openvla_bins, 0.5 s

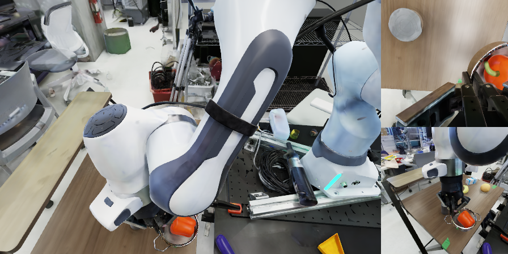R -75 245 532, 14 75 65, 99 -16 -3, 8. Camera 626, 0 -74 -67

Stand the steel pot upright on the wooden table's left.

113 156 153 128 128 127 0
